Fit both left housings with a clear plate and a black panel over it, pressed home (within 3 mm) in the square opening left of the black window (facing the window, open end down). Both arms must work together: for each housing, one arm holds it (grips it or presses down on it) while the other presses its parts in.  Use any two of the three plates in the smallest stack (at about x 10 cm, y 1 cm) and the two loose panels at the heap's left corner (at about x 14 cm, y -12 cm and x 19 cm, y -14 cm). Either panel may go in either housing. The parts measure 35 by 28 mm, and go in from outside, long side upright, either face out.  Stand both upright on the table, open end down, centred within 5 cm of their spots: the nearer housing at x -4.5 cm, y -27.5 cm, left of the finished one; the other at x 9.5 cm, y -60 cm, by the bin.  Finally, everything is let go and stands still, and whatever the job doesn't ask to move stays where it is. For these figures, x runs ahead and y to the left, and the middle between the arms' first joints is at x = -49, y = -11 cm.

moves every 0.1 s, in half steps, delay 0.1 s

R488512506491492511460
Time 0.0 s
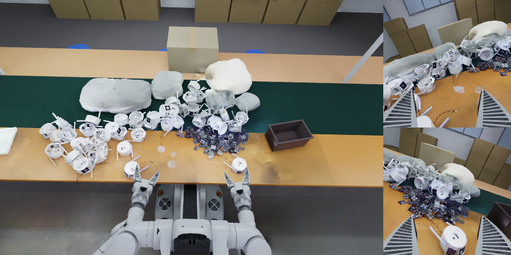C557 R569789366501535594595470511119e542758206 L441788369504534594595528486118e383729229

R473524511484484520460
R468520518483482525460
R466518519484482526460
R467516522484482526469
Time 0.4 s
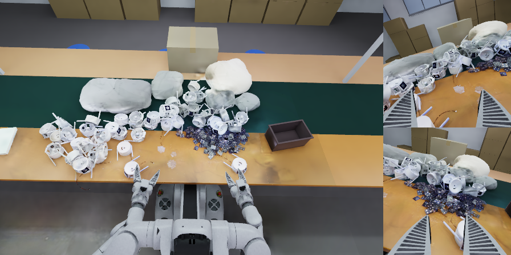C557 R563796367483546587596488525041e548771217 L441788369504534594595528486118e383729229

R467518522481480526494e569590605
R467518522481480526500
R468518520483482525500e567556601
R468520520484482523500
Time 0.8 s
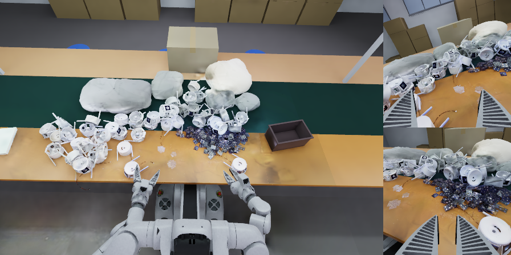C557 R556801370462553576592511538033e560786237 L441788369504534594595528486118e383729229

R471522520484482523500
R470520524484484520500
R469518529482486516500
R461516533484490510500
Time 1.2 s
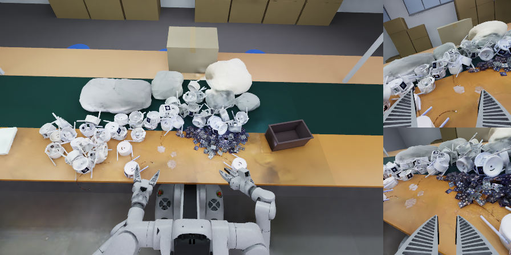C557 R550807374446555564584529545033e572791252 L441788369504534594595528486118e383729229

R461514538483494505500
R462516544481498495500e652454570
R464520553476502488500e655444598
R460520565475506480500e631446634
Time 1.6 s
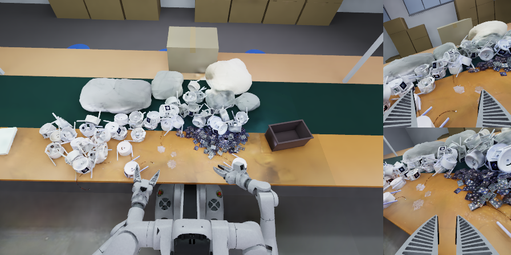C557 R542808380442556559582534547033e583789263 L441788369504534594595528486118e383729229

R454522573473508473500e604446664
R471516561477510474500e591446641
R476514568477514465500e582436656
R478516578477518458500e572426672
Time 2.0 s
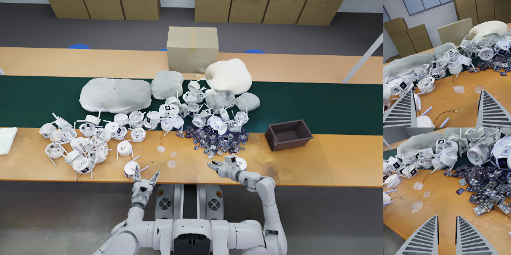C557 R532810388446564555584533544033e594784278 L441788369504534594595528486118e383729229

R493514572480518461500e560426654
R501516578484524456500e569398659
R503512588488528454500e593334674
R522498575495524468500e580348630
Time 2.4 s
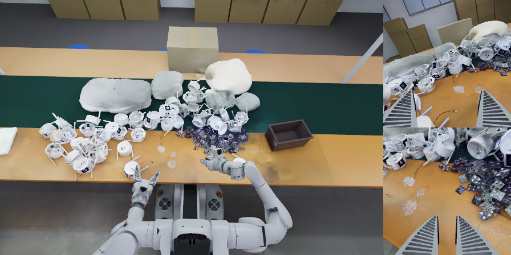C557 R521814395461577550590522537033e603772299 L441788369504534594595528486118e383729229

R530496581501532470500e572306636
R524492591504536470500e539262661
R512490593510540472500e497234675
R519496598515548469500e446198693
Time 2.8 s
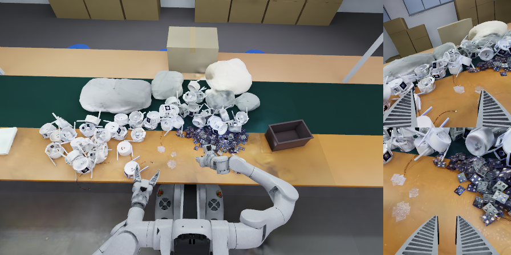C557 R514817400471582549594514531033e607753319 L441788369504534594595528486118e383729229

R536498604524556468500e399196694
R564504614533564462500e350202685
R606496620534558461500e366234643
R640478626537548461500e389270598
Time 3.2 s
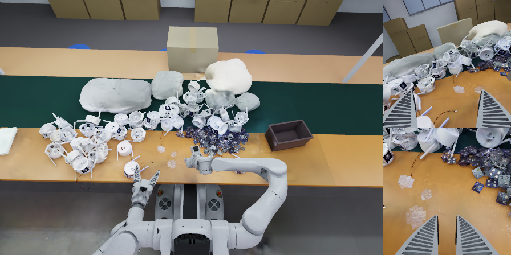C557 R500824398481585550598512516033e597730338 L441788369504534594595528486118e383729229

R629454623535534469500e418322557
R561450596537530483500e406410542
R488480550531526494500
R471522510523526498500
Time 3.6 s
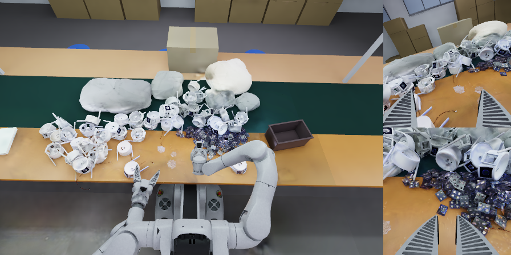C557 R516820415507573568600497492033e576710350 L441788369504534594595528486118e383729229

R472528506523528498500
R469528506523528498500e339536501
R467528506523526498500
R464530512523520498500
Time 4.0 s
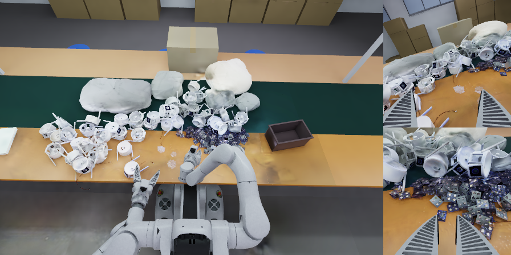C557 R512825418524561576596499471033e550716352 L441788369504534594595528486118e383729229

R478538511517520498500
R492540516508512499500
R500538518
R510534519
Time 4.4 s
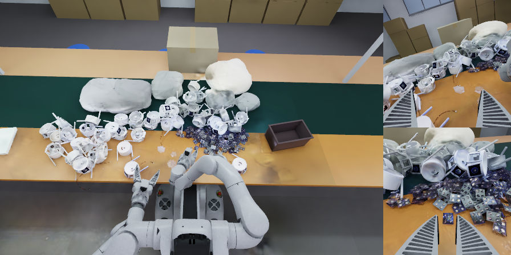C557 R510832422531554578593501462033e537727348 L441788369504534594595528486118e383729229

R510528516
R511522514e517530498
R510516513e517528498
R511516506
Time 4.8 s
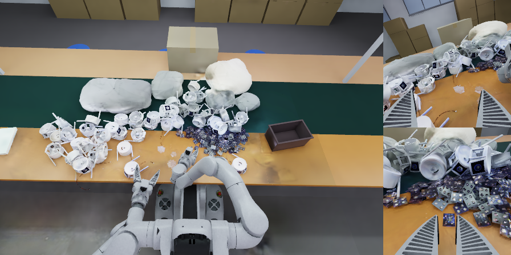C557 R511836426531554578593500462033e539732348 L441788369504534594595528486118e383729229

R505512507
R502510507
R501508508
R501508508
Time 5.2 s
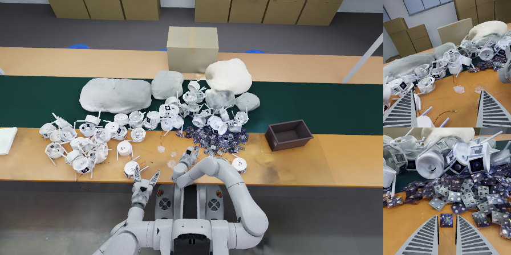C557 R513837427532555577592500461033e541734348 L441788369504534594595528486118e383729229

R499508507
R499506504
hold
hold
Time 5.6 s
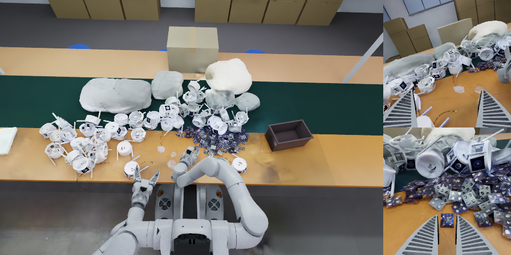C557 R513838427532555577592501461033e541735347 L441788369504534594595528486118e383729229

hold
hold
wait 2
R505504507500502500500
R507506511
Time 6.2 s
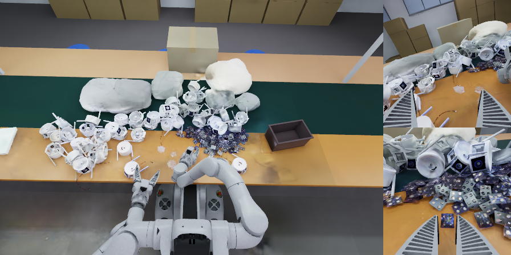C557 R513839428532555577592500462033e541736347 L441788369504534594595528486118e383729229

R507508511
R505506507
R503508503
R502510501e505520494
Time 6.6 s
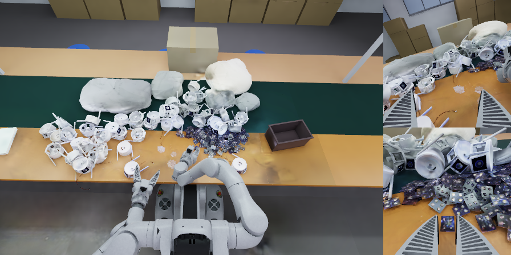C557 R513840430532555577592501461033e542737347 L441788369504534594595528486118e383729229

R501508498e507518495
R504508495
R501506496
R498504496
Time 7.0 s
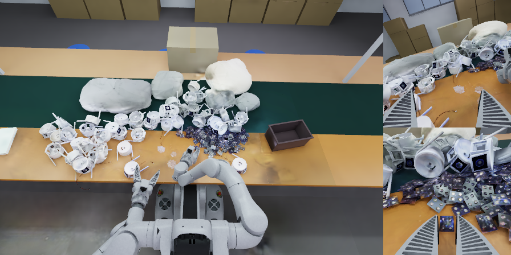C557 R514841430532554578592500462033e543739347 L441788369504534594595528486118e383729229

R497504497
R497504497
R497504497
R497502495
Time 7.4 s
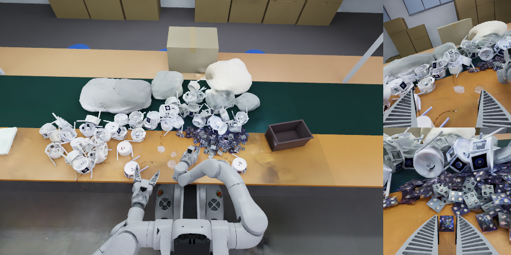C557 R514841431532554578592500461033e543740346 L441788369504534594595528486118e383729229

R497502495
R497504495
R497504495
R497502495
R498502496
R498502496
R497502495
R497502495
R498502496
R498502496
R497502495
R497502495500502500486
R498502496500500500486
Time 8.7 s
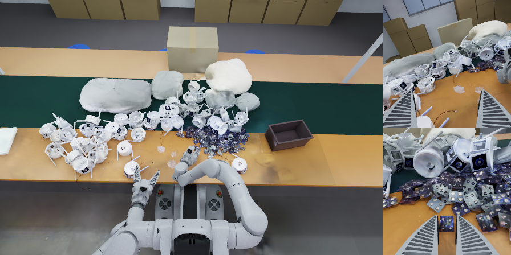C557 R514841431532554578592501461025e543740346 L441788369504534594595528486118e383729229

R501502496500500500494
hold
hold
hold
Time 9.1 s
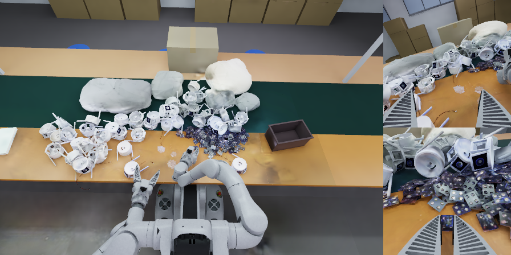C557 R513841430532554578592501461021e543739347 L441788369504534594595528486118e383729229

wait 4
R501490498
R500478497500496500500
R498474499497484500500
R493472502499474502500
R493470505499468502500
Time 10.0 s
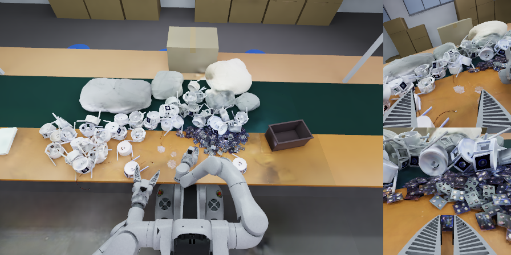C557 R512839428523556579596500472021e547733349 L441788369504534594595528486118e383729229

R499474504500466500500
R499474504500466500500
R497474503497466500500
R497474503497466500500e545438508
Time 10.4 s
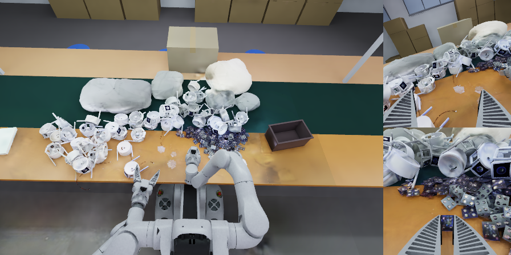C557 R509835427502558581600500498021e557722352 L441788369504534594595528486118e383729229

R500474503498468499500e546442504
R494474501498466499500
R497478500497466500500
R503482505508454465500
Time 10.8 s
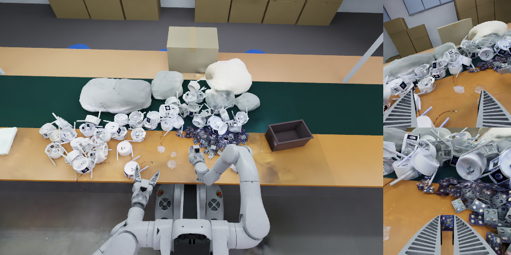C557 R507832425481560577597501523021e562711353 L441788369504534594595528486118e383729229

R507488508518442430500
R491488508523434418500e424446495
R487486510524432416500e438458491
R510490513525438415500
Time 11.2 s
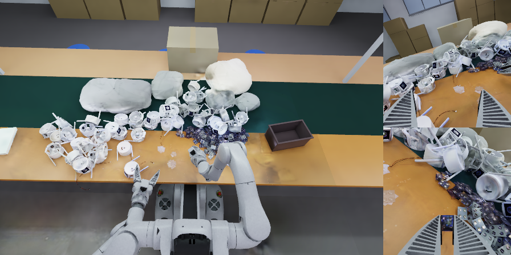C557 R508832425479561576564450558021e552700351 L441788369504534594595528486118e383729229

R503490513524436416500
R492490509522434415500e433478481
R492488509522434415500e476492491
R503488513526436418500
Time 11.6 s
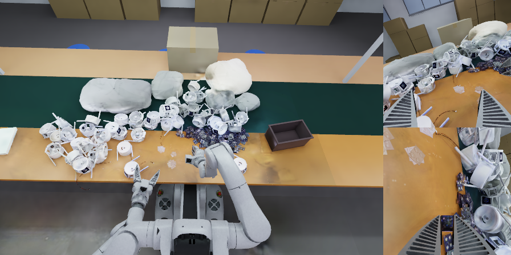C557 R507832425480562575492422562021e540696349 L441788369504534594595528486118e383729229

R509488515526438418500
R498492509523436418500e496516502
R502496507523438418500e502520504
R511496506523440418500
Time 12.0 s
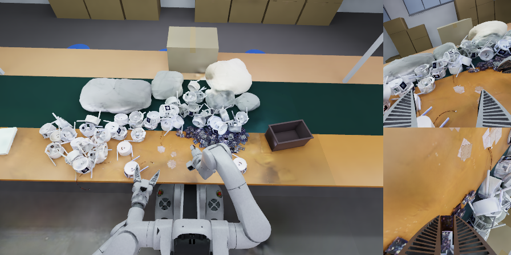C557 R507830427480561577425440528021e538698348 L441788369504534594595528486118e383729229

R506500502521438417500
R502498501523438418500e499512502
R510498503524438416500e507506503
R509512502516460446500
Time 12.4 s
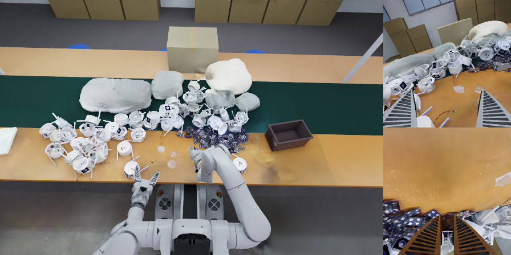C557 R507831426481561577402487486021e537701349 L441788369504534594595528486118e383729229

R507522503510478472500
R507528501503496493500
R502518501e528522510
R500514503e535518511
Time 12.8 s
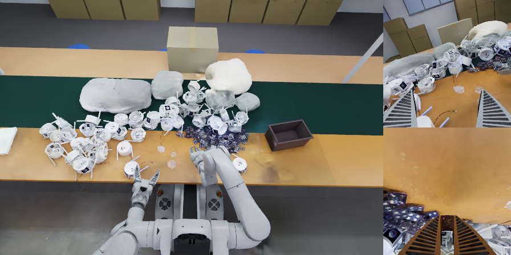C557 R507835426481560578403501475021e539705350 L441788369504534594595528486118e383729229

R506514505
R500514503
R499512502
R500510503e531514507
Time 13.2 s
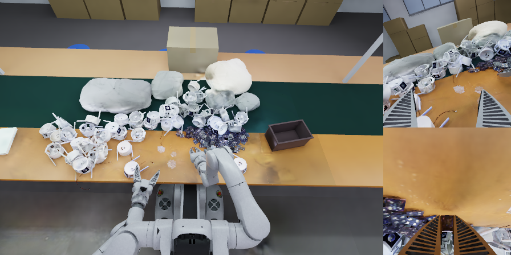C557 R507838426481560578403500476021e544709351 L441788369504534594595528486118e383729229

R502510504e538516507
R507510503
R502508501
R496504502
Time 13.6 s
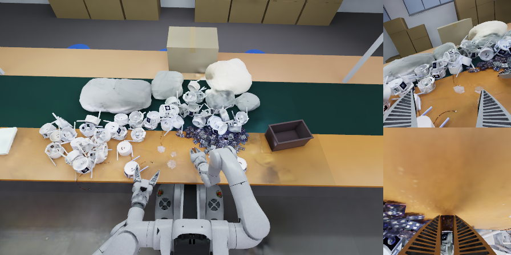C557 R508839427482560578403501477021e548711352 L441788369504534594595528486118e383729229

Re516504503
Re516502503
hold
hold
